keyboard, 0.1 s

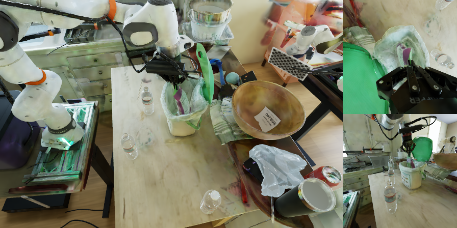R 23 584 592, 16 99 -5, -94 17 29, 5. Camera 880, 0 80 60, 100 0 0

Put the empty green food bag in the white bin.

> f7 x4
